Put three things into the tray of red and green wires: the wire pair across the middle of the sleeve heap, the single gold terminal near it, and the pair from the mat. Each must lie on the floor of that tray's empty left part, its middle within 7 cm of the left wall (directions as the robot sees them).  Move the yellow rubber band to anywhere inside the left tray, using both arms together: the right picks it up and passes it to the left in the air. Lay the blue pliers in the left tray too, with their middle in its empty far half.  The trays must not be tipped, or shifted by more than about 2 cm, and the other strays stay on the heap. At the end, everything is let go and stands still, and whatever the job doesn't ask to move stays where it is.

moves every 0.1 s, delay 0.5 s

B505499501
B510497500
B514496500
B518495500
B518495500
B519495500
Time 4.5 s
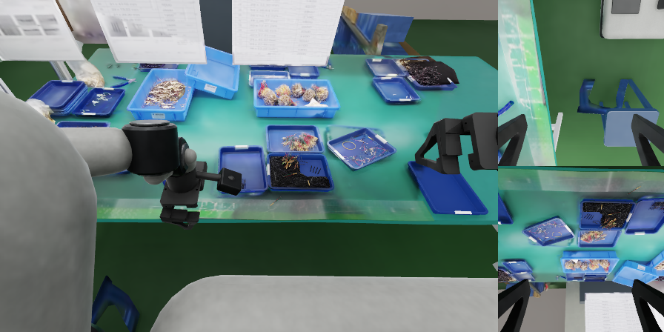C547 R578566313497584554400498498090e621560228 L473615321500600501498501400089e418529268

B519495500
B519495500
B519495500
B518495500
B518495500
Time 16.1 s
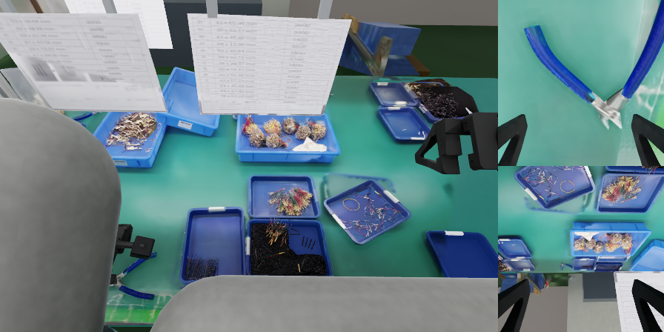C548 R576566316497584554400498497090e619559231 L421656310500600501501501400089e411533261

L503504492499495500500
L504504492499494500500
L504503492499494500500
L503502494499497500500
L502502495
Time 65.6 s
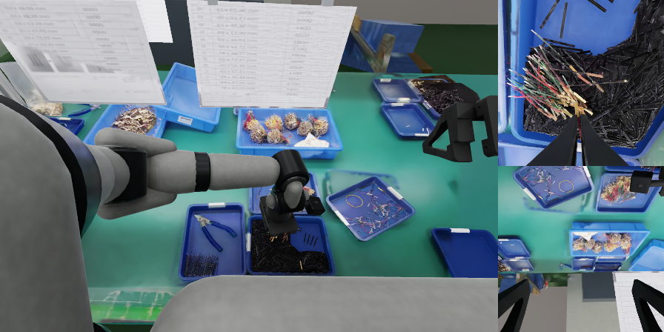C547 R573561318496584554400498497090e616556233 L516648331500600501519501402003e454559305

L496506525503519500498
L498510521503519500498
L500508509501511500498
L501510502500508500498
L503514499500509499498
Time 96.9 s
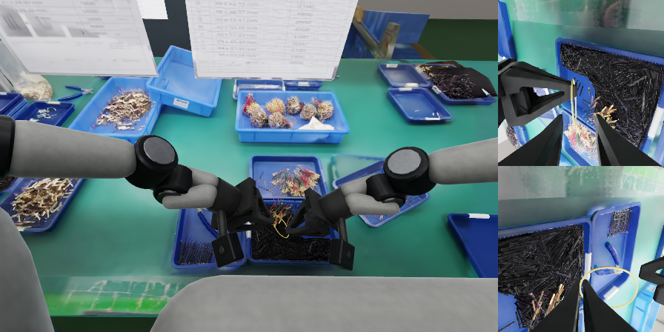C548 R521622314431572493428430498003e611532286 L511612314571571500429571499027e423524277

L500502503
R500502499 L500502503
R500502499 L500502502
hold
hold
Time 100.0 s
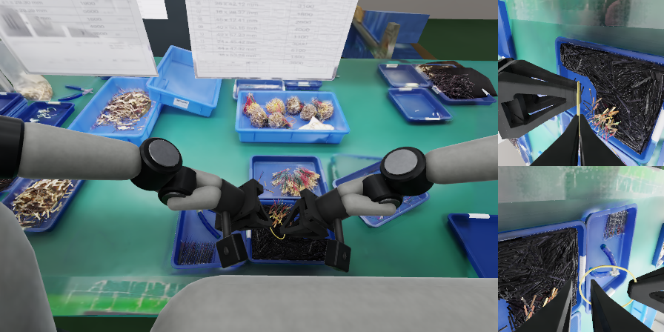C548 R519621313431572493428431498016e610530286 L512613314570571500429570499001e424524278

R521478504 L473517495
R521476506 L472520495e492514493
R517478507 L481521495e492518496
R514483505e511513478 L490521496
R512486504e510516481 L494520495
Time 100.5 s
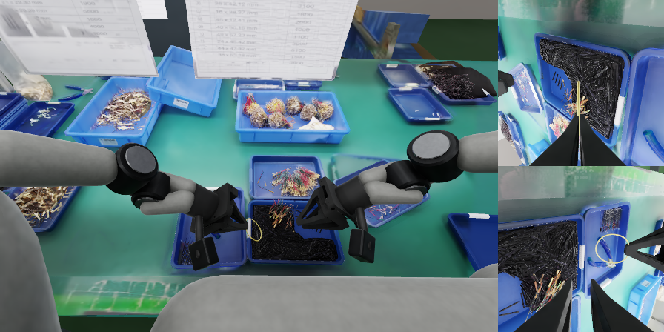C548 R527612314431571492428430498016e615527278 L499617315570572502428570500001e421524274

R509488505 L498515497
R508490506 L500512499
R505494505 L500507499e496512498
R504496503 L501506500e495513497
R505497502 L500507496
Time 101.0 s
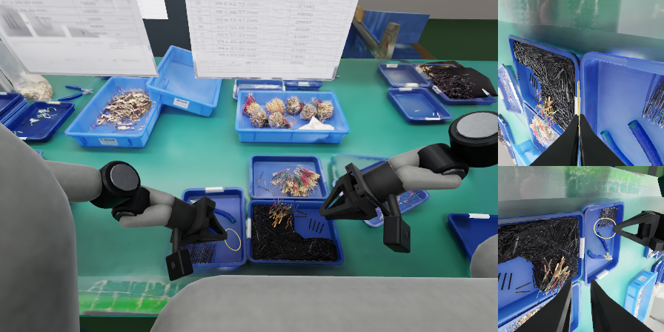C548 R536603314431571491428430499016e621529267 L488627313569572501428569499001e419529273

R505497502e501501496 L500509492
R504496503e501501496 L500507496
R503496503 L501506498
R504497502 L500507498
R504499501 L502506498e496512497
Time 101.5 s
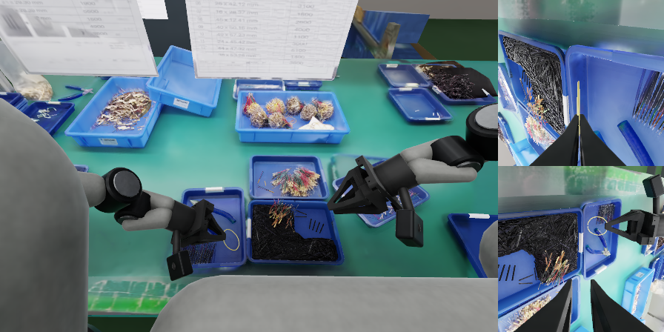C548 R539600315431572492428430498016e622529264 L488631315570571502429570500001e418534274

R503499502 L502503499e496510497
R502500501 L501502495
R502501501 L500502494
R501502501 L501501496
R501502501 L501501496
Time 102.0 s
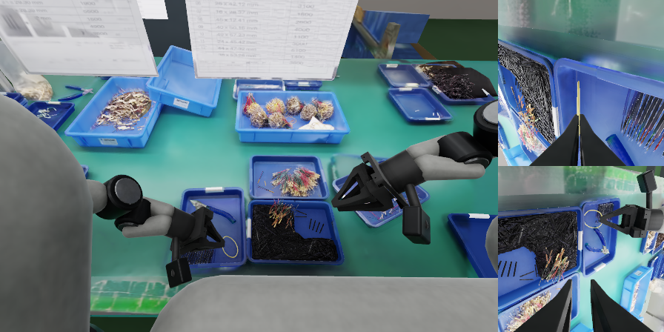C548 R540598315430571493429430498016e622528263 L487635314570571501429570499001e418536274

L501501497
L501500497
L501500498
hold
hold
hold
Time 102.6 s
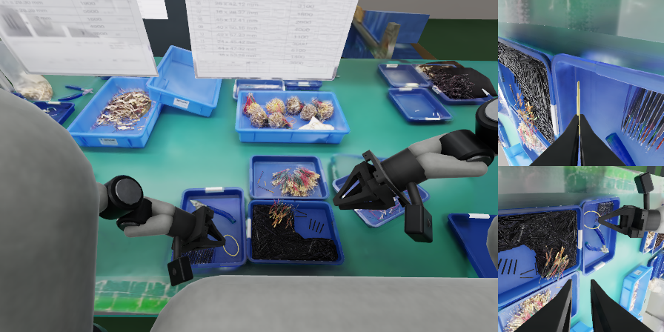C548 R541597316430571493429430498016e622527263 L487635314570571502429570499001e417538273

L499501500500500499540
L500501500500501499540
L500501500500500500532
L501500501500500500511
L500501502
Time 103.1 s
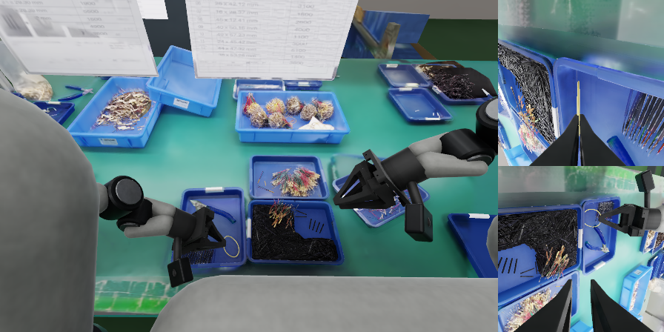C548 R541597316430572493428430497016e622527263 L488635313570571501429570499001e417538273

hold
hold
hold
L493494500
L486487500
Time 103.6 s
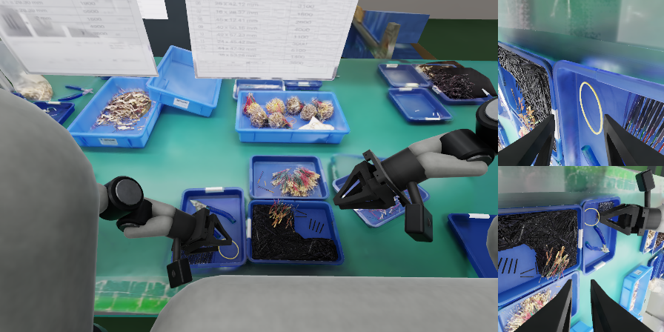C548 R541597316430572493428430497016e622527263 L488635313570571500429570499041e417538273

L474472501
L470461501
L470454502
L474453502e494473472
L483461502e495482477
L487475499
L493492493
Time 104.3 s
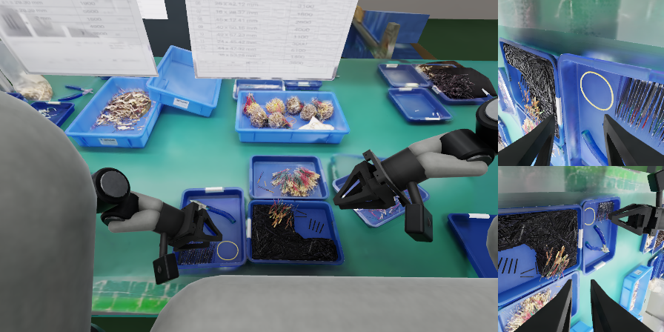C548 R541597316430572493428430497016e622527263 L481628313570571500429570499041e416533269

L500495499
L502498500
L501499500
hold
hold
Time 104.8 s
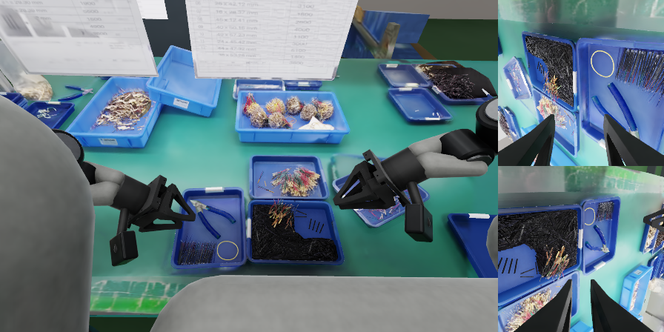C548 R541597316430572493428430497016e622527263 L471610313569572501428569500041e414522259

hold
hold
hold
hold
hold
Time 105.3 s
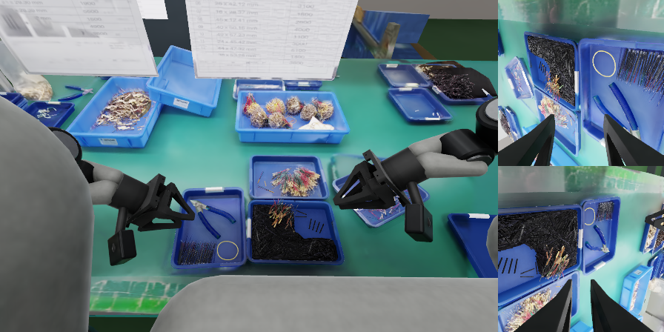C548 R541597316430572493428430497016e622527263 L471610313570572500428570500041e414521258

hold
hold
hold
hold
hold
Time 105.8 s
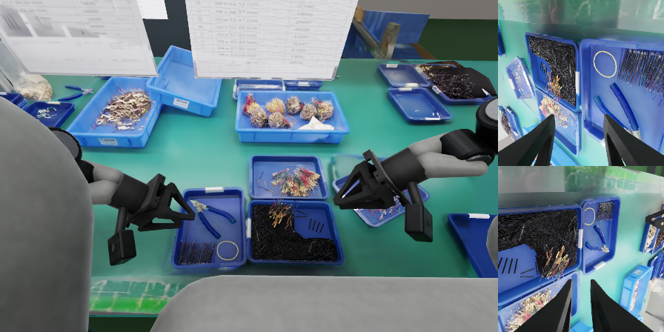C548 R541597316430572493428430497016e622527263 L471609313570571500429570499041e414521258

done
